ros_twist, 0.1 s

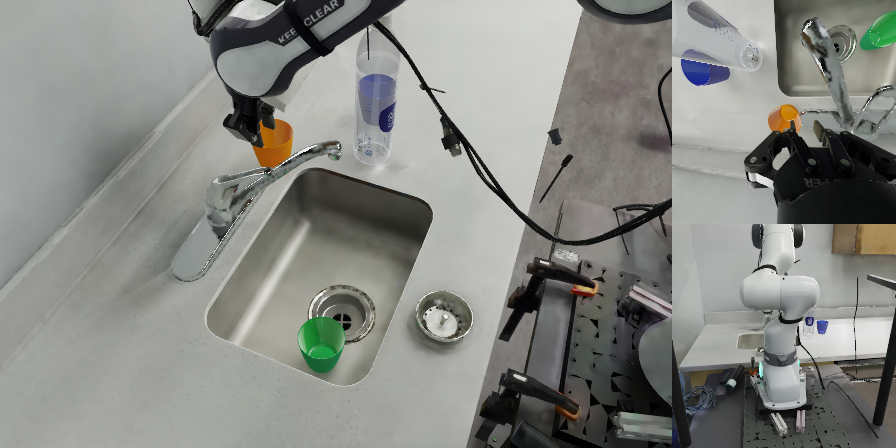R 699 -120 123, 0 -16 -99, 4 99 -16, 39. Camera 319 475 733, 24 -58 -77, -92 -39 0

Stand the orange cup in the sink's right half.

twist: {linear: {x: 0.004, y: 0.002, z: -0.008}, angular: {x: 0.04, y: 0.03, z: -0.01}}
gripper: {position: 0.038}
